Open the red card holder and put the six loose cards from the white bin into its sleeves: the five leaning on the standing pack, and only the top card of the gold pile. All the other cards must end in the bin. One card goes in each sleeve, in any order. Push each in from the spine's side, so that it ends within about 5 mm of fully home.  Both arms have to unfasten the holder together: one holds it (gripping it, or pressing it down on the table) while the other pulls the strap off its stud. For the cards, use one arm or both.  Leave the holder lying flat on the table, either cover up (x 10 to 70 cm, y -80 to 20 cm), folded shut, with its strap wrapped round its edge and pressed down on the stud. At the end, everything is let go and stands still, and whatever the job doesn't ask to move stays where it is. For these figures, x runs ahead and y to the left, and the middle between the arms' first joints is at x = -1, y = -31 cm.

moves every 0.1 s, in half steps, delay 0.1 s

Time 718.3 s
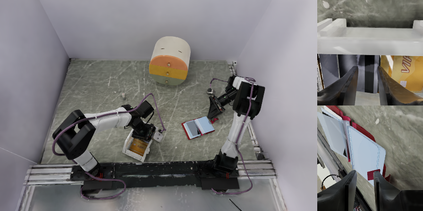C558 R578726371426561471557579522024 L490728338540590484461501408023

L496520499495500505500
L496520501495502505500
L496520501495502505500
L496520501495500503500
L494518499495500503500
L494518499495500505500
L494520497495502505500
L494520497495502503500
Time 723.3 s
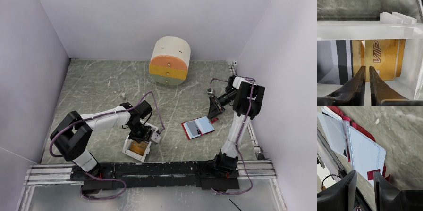C558 R578726371426561471557579522024 L485725329534589470462484409000

L473516434470500510500
L474514440473500508500
L476514444475500508500
L479518450479498507500
L482524457481498507500
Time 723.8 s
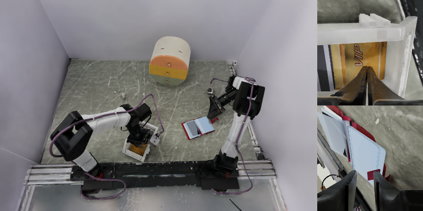C558 R578726371426561471557579522024 L483726325532588465462478410000

L483528461483498506500
L487524466485500506500
L488520470485500504500
L492518473485500504500
L492516475485498504500
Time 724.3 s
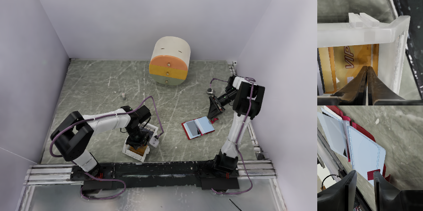C558 R578726371426561471557579522024 L482727323531587462463475411000

L492516475485500504500
L492516475487500504500
L489516476487500504500
L493512481492500503500
L497506490
hold
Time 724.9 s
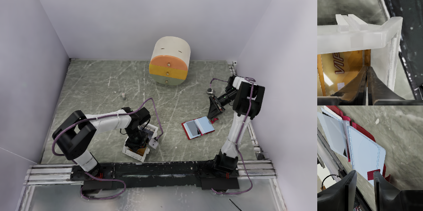C558 R578726371426561471557579522024 L480729319529586458463469412000

hold
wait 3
L498500500
L496502497
L497502495
L497500495
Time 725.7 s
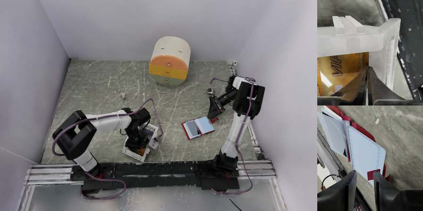C558 R578726371426561471557579522024 L480730318529585457463468413000

L500500498
L500500500
L498502500
L498504500
hold
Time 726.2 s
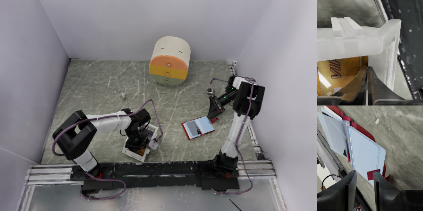C558 R578726371426561471557579522024 L480730319530585457463469412000

L496500497
L496500497
L496500497
L496500497
L496500497
L496498497
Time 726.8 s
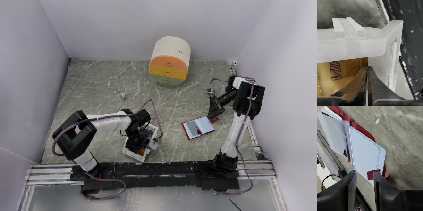C558 R578726371426561471557579522024 L481731319530586458463470412000

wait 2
L499498504
L503498508
L504498513
L506498517
L507498521
L511498524
L511498524
L509496523
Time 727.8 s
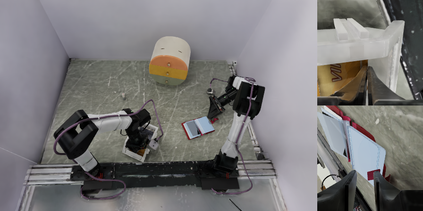C558 R578726371426561471557579522024 L481731319529585457463468413000

L509496523
L509496523
L509496523
L511496524
L509496520
L508498513
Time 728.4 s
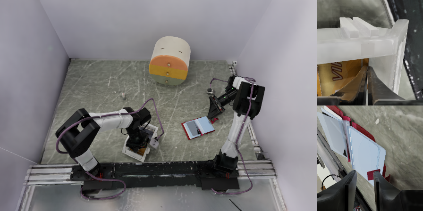C558 R578726371426561471557579522024 L481731321529585457464468412000

L503500507
L501500504
hold
hold
hold
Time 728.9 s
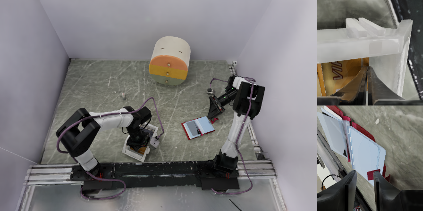C558 R578726371426561471557579522024 L482730321530585457462469413000

hold
L501502506
L504500513
L506500517
L505500519
L503502510
L501502510
L501502510
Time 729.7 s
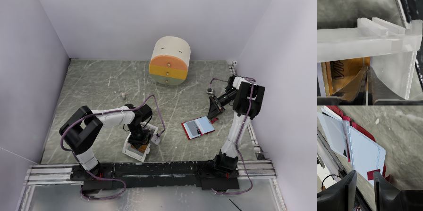C558 R578726371426561471557579522024 L483730324530585457463469412000

L501502510
L501502508
hold
hold
hold
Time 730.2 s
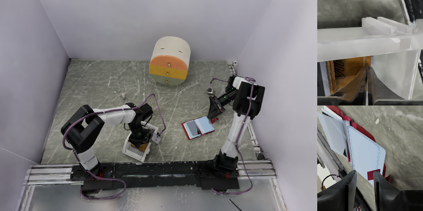C558 R578726371426561471557579522024 L484730325530585457463469413000

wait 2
L500496500506500499500
L500490500513500496500
L505490509528500490500
L508490515538498485500
L510492518545498482500
L515494520547496481500
L519498523548496479500
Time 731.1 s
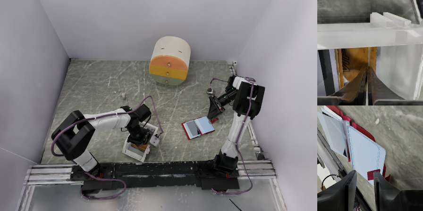C558 R578726371426561471557579522024 L484729328535590474460489409000

L519498525546494478500
L517496521535494483500
L519496521524494487500
L519496521516494490500
L514500514509494493500
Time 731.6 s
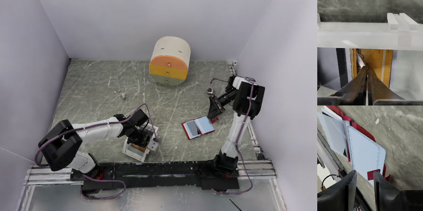C558 R578726371426561471557579522024 L486729332542590491460510409000

L509502507505496495500
L508502503503496496500
L508504503
L510504503
L510504503
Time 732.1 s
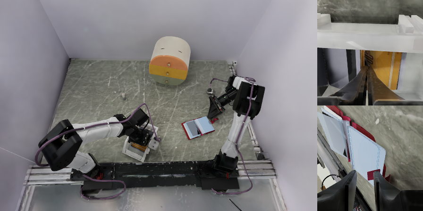C558 R578726371426561471557579522024 L487730334543590494460512409000

L510500503
L510498503503498494500
L510496501501496494500
L508496501501498494500
L508496501501498494500
L508498501
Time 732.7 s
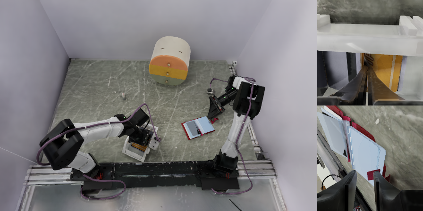C558 R578726371426561471557579522024 L487730334543590494460513409000

L506498499
L504498499
L503498496
L503500496
L501500496
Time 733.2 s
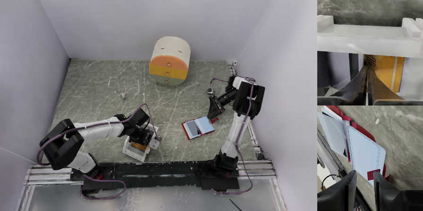C558 R578726371426561471557579522024 L488730335544590495461514409000

hold
hold
hold
hold
hold
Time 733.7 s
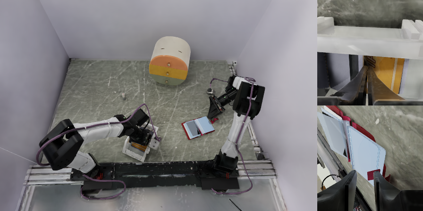C558 R578726371426561471557579522024 L488730335545589494461514409000

hold
hold
L497492493506500501500
L494482489510500497500
L497480493523498493514
L499484504534498489507
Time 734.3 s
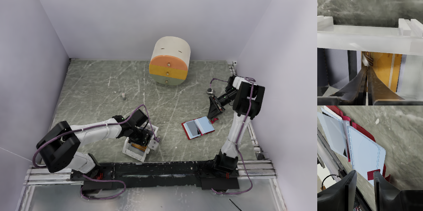C558 R578726371426561471557579522024 L488728334547588496461517409000

L504494517542496488509
L506500529546494486500
L509502534538494489500
L511502534527494494500
L514496532517494496500
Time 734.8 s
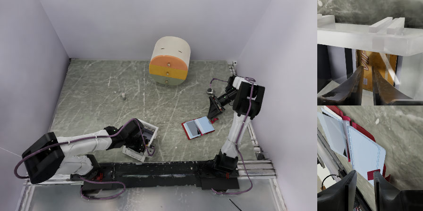C558 R578726371426561471557579522024 L487729333554583513463537415009

L511496524512494498500
L506500517508496501500
L502504512506496503500
L501504510505496505500
L499506510505496505500
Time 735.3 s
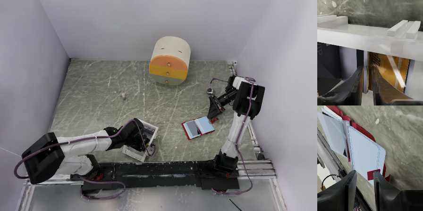C558 R578726371426561471557579522024 L488727335556581516464541416009

L499506508503496505500
L499502506
L501500504
hold
L504498501
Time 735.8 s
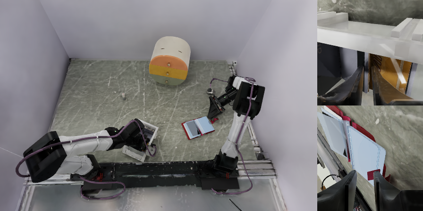C558 R578726371426561471557579522024 L488728336554582519465542416009

L504496501
L504496501
L504496501
L502496502
L504496503
L504496503
L504496503
L504498503496502499500
L504498503
L504500501494502501500
L498504498494502501500
L496506497493502503500
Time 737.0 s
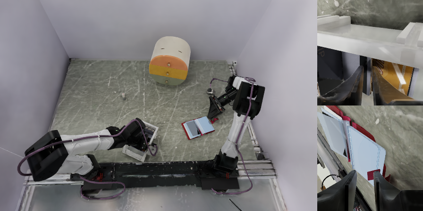C558 R578726371426561471557579522024 L489728337554582518465541416009

L494506497
L494504497
L494504497
L494504497
L494504497
L494504497
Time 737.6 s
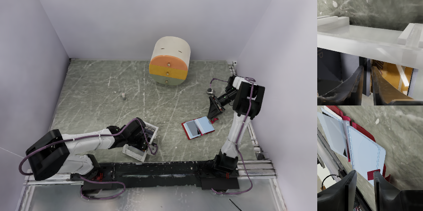C558 R578726371426561471557579522024 L489728336554583516465539415009

L496502497
L496502497
hold
hold
hold
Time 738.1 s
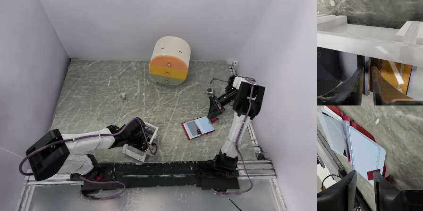C558 R578726371426561471557579522024 L489729336553583515464539415009

hold
L498502498
L498504498
L498504498
L498506498
L498506498
L498506498
L498506498
L498506498
L498504498
L498504498
L498504498
L498504498
L498504498
L498504498
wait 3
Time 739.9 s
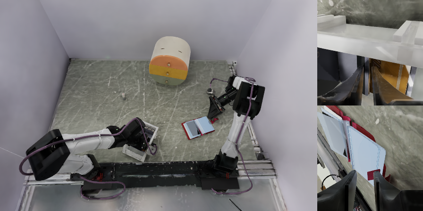C558 R578726371426561471557579522024 L488729336553583515464539415009

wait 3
L498500498
L499500496
L497500493
L497500493
L495498493
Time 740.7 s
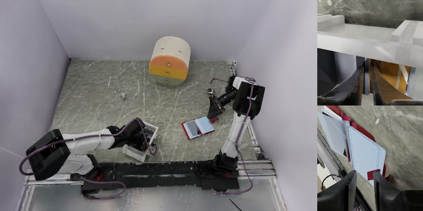C558 R578726371426561471557579522024 L488729336553583515464539415009

L495498493
L495498493
L495498495
L495498495
L495498495
L497498495
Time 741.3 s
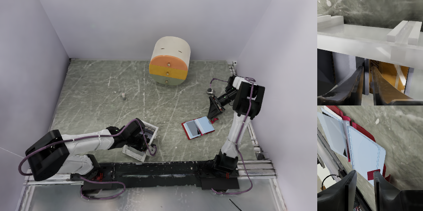C558 R578726371426561471557579522024 L488729335554583515464539415009

L496500497
hold
hold
hold
hold
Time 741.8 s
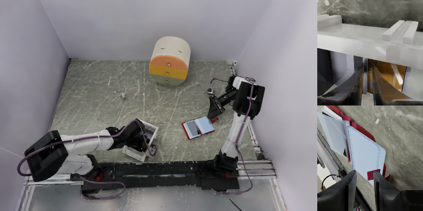C558 R578726371426561471557579522024 L488729335553583515464538415009

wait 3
L498498500
L498500498
L499500496
hold
L501500496
L501500496
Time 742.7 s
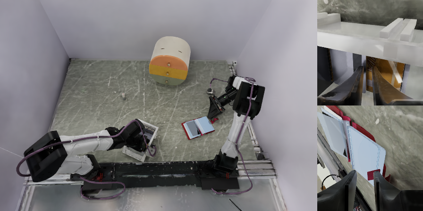C558 R578726371426561471557579522024 L487729335553584516464538415009

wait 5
L502498500
L502496500
L502494500
L502492500
L500490500507500497500
L500488498513500494500
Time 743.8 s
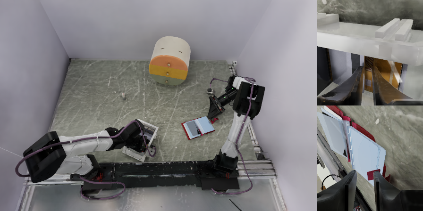C558 R578726371426561471557579522024 L487729334553583515464539415009

L499486496526498490500
L500486498535498485500
L507484507531496484500
L512480518520494487500
L515480524512494490500
